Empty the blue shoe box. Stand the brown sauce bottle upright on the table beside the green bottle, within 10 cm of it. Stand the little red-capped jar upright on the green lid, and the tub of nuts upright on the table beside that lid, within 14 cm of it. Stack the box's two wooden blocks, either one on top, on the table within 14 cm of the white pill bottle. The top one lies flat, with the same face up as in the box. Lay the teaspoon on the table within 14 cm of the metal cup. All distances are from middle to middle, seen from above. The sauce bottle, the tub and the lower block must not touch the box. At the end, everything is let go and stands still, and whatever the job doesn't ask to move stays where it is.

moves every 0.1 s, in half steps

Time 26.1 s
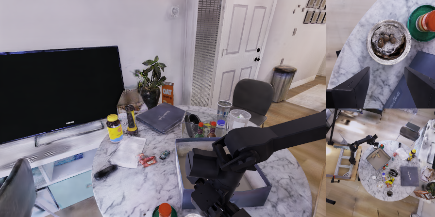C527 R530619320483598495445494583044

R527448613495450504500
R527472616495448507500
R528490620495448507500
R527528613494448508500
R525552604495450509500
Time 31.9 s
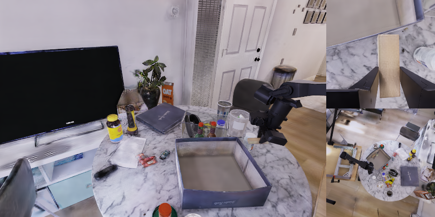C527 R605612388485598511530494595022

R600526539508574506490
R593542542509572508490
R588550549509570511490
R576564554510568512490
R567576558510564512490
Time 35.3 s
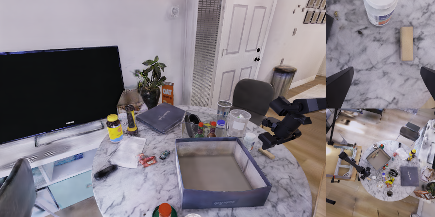C527 R623627394493597524594498535085

R399428433473512499500
R391442429472512498500
R390452428472514498500
R386470423472514498500
R383480423470514499500
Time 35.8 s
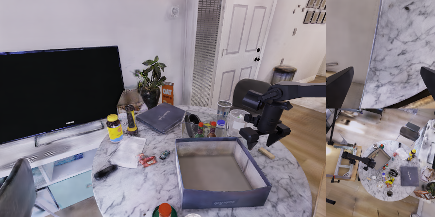C527 R594612375499600499597502523085

R383500423469514497500
R383514423471514496500
R391542427472512495500
R398560431473512496500
R413574440476510496500
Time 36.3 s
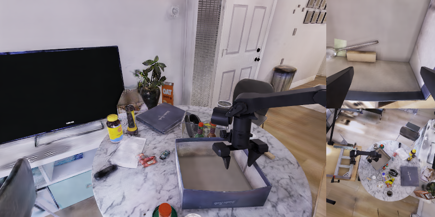C527 R567622357502597475599501512085

R421576446479508497500
R438564458483506496500
R455552468487506497500
R476526487494504500500
R492508496
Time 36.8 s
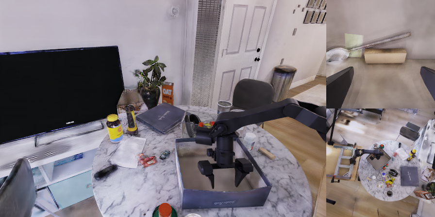C527 R555635348503594465600499506085

hold
hold
hold
R499514493
R501532486
R503548479
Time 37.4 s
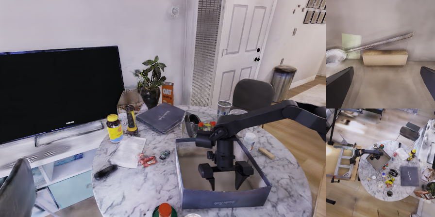C527 R556638346503594465600499506085

R500552479
R502548480
R498540486
R499528490
R500520494
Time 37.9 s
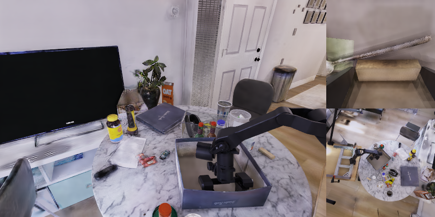C527 R556648343502594465600500506085

R500508497
hold
hold
hold
R498500501501502502460
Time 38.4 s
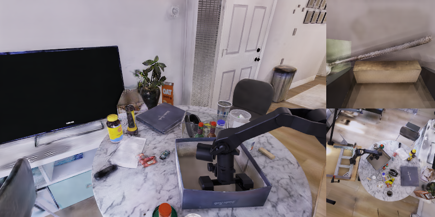C527 R556649342503594465600499506079

R500500500500502500460
R500500500500500500460
R498500501500500500460
R500502500500500500460
R500500500500500500460
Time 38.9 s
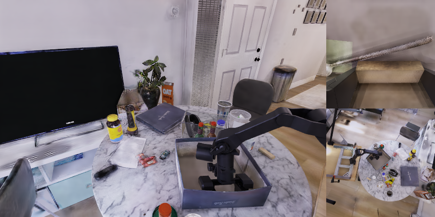C527 R556649342502594465600500505071

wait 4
R499482511
R497462521
R505432540503508500490
R517412551504514499490
R540402560505526496490
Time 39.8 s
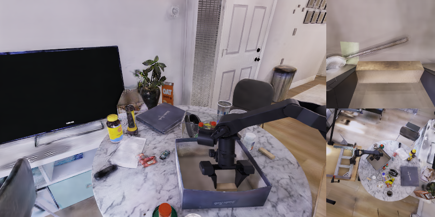C527 R558635351501594467600499499071

R555400566503536495490
R573408569505542496490
R583418571505544496490
R599436571505546496490
R606448573504548499490
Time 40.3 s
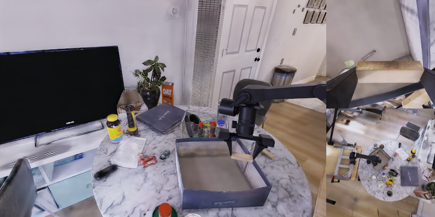C527 R578615368493596472593496462071

R612470571503548500490
R614486571504548502490
R618508568503546503490
R618518568501544504490
R615532565498542504490
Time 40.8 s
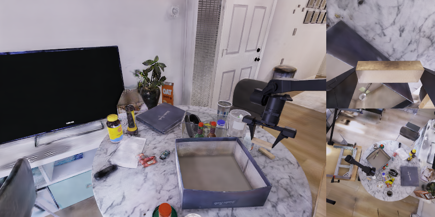C527 R606614386480596479570498428071

R612540568500542506490
R604550574500540506490
R598554580498540507490
R581562575497536505490
R565566565497530505490
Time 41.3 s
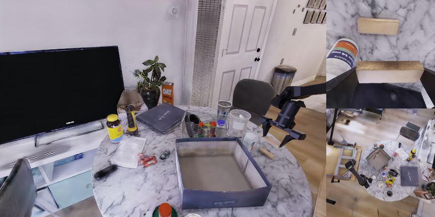C527 R629626402470594485545500411071

R536562540500518503490
R515556521501508502490
R502532506
R501510502
hold
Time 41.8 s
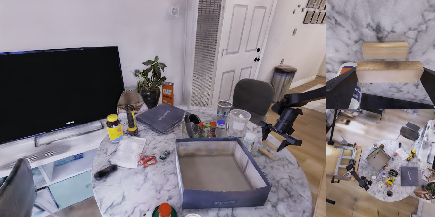C527 R633637407468594487537500407071

hold
hold
R496512501
R493524501500498500490
R493532501
R494532500
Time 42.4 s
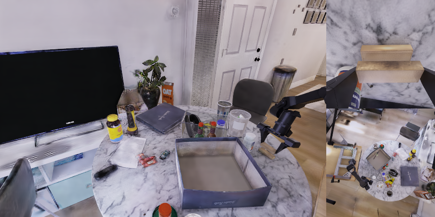C527 R632642407468594487538500408071

R498526501
R500522500
R500516500
R499512498
R500506500
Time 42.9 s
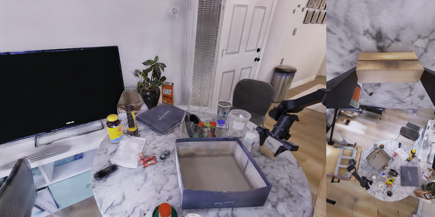C527 R632646407468594487538500408071

hold
hold
hold
R499500498498500501516
R502500499498500501516
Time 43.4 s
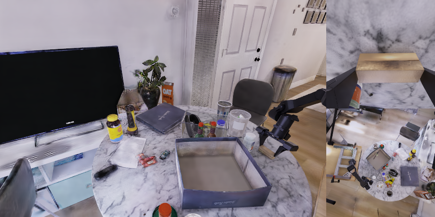C527 R632646407468594487538500407079

R505480503500500500516
R512462505
R517440504
R517426501502498499500
R488420476503490497500
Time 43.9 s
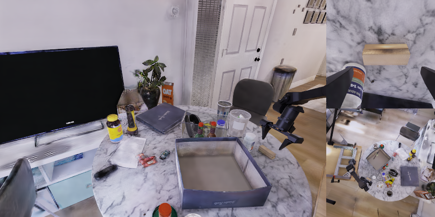C527 R635634408469594487539500408086

R461418454503482497500
R426428434500476497500
R411436428500474494500
R394452427499472493500
R387460430500472494500
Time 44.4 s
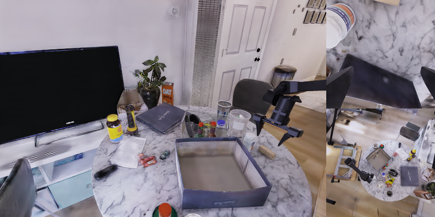C527 R615617392476595482558499418086

R382470432499472496500
R381476433499470496500
R379488434499470496500
R379494434499468496500
R382510432499466498500
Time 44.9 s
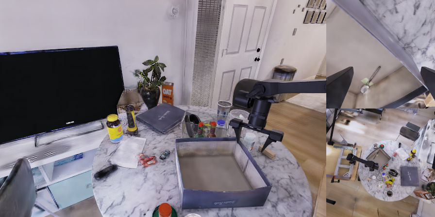C527 R585613376486596476577496436086

R384522430499466498500
R392544431498464501500
R397556433501462504500
R412570438501464504500
R420572445501466504500
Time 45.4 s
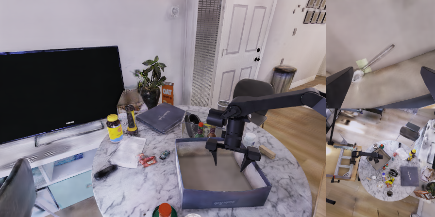C527 R562624361491596474592498461086

R439562455501474504500
R456548466501480504500
R479526484500490503500
R494510492
hold
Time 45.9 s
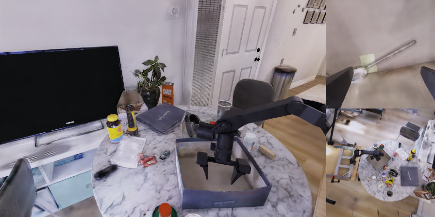C527 R552635354492596473597501474086

hold
hold
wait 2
R497518497
R494538492
R494554487
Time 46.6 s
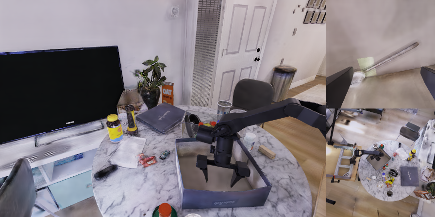C527 R552639353492596473597501475086

R493560485
R494550487
R497538490
R498524494
R499516496
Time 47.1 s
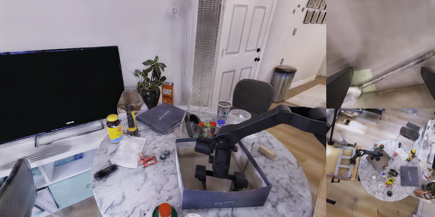C527 R551649351492596473597501475086

R500506497
hold
hold
hold
R500498500
R500496500
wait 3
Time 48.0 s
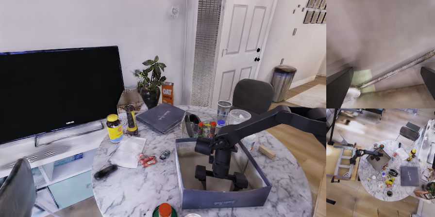C527 R551649350493596473597500474086

hold
R500498503499502498460
R499498508500506497460
R499500508502506499460
R498500510500506500470
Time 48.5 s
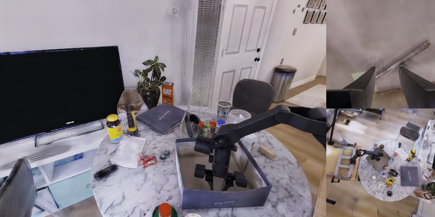C527 R551649352492596473596500472026

R499500508500506500491
R501500510500508500500
R501500507
R499500508500504500500
R499500508500506500500
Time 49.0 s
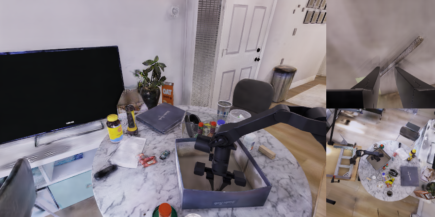C527 R551649353491596474595500468019

R498500510500508500500
R499500508500506500500
R501500510500506500500
R499500511500506500500
R499500508
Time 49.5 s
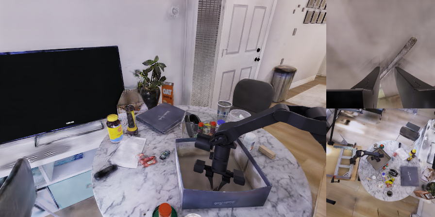C527 R551649356490596474593500462019

R499502508499506498500
R499500508499506498500
R498500510500508500500
R498500510500506500500
R501500510500506500500
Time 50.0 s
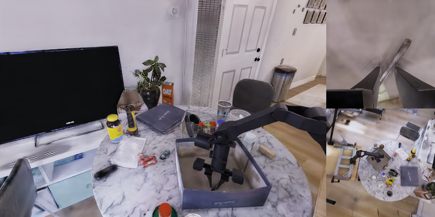C527 R550649358489596475591499458019

R499500508500506500500
R500500506
R499500508500506500500
R499500508500506500500
R499500511500508500500
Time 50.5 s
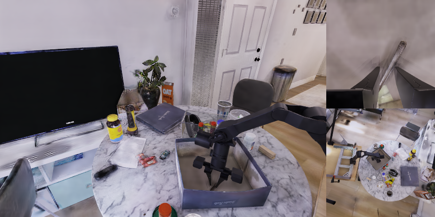C527 R550649360488596476588499453019

R499500511500506500500
R499500511498506501500
R499500511498506501500
R498500507500506500500
R498500507500506500500
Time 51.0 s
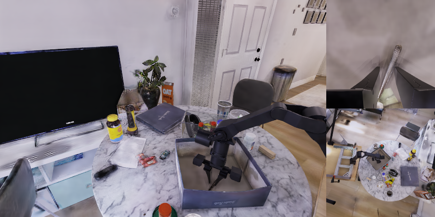C527 R550649362486596476586500449019

R499500508500506500500
R501500510500506500500
R501500510500506500500
R501500510500506500500
R498500510500506500500
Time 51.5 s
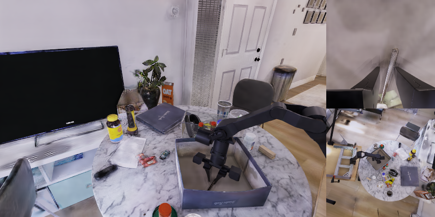C527 R550649364485596477583500445019

R499500508500506500500
R500500506
hold
hold
hold
R498502501500500500482
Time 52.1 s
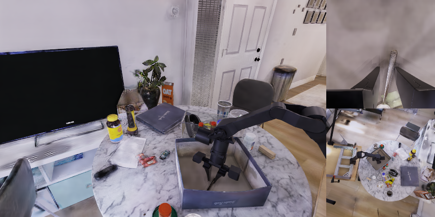C527 R550649365484596477582500443013

R501504502499500498482
R501504502499500498493
R500502500500500500495
R500502500500500500495
R502504499500500500495
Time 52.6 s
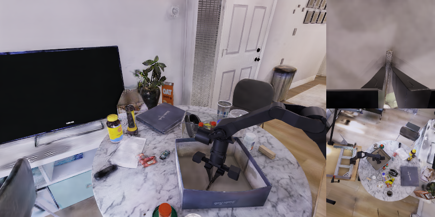C527 R549649365484596477582500443005

hold
hold
hold
hold
R499480511
R498458523
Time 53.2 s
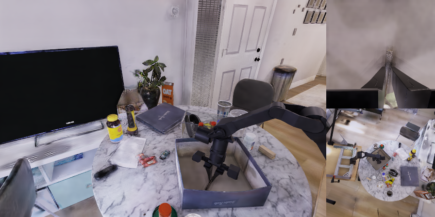C527 R549647367484596477582500443005

R508426543503508500495
R524406553504512499495
R544396562506520498495
R560396565506526498495
R572404567506532498495
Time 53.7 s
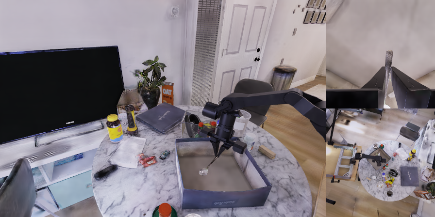C527 R558624381483597483572501431005

R578408571509534498495
R583418574510536499495
R586422577511538501495
R588430583511540504495
R588438586509540505495
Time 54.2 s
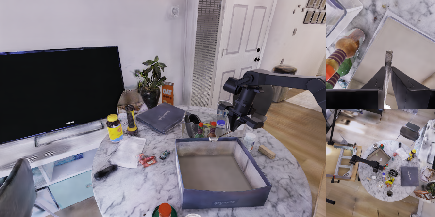C527 R578605401479598498547508412005

R590450592511540507495
R591456596513540510495
R592466597515540511495
R594472599515540511495
R597480596516540513495
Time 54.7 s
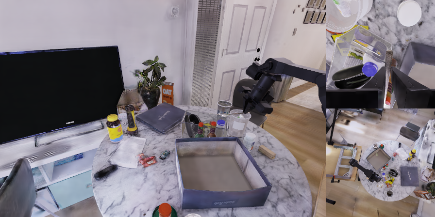C527 R601596425474595517513521403005

R598484598519540513495
R599492597520538515495
R599496597521536516495
R600508594521534516495
R600512594521532516495
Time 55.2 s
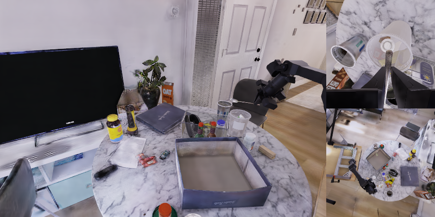C527 R626597449472586542478537410005

R597526594522526513495
R590538594523522512495
R562562584518510503495
R538580573513500494495
R504606557506488482495
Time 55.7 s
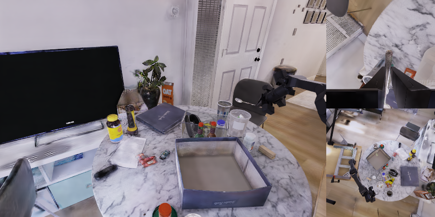C527 R642613469474578557467549419005

R483620545502480475495
R472618529501478476495
R471612519499480480495
R484588509498490488495
R493566504499496496495
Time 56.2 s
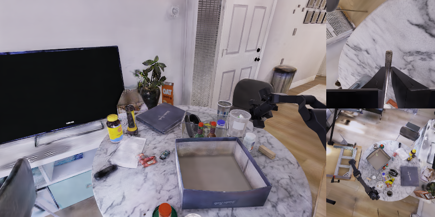C527 R636640474479582553488552415005

R498532501
R498510501
hold
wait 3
R500512500
R500524503
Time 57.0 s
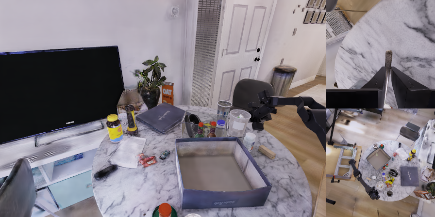C527 R636644474479582553488552415005

R500528503
R500526500
R503518500
R501514502
R501506502
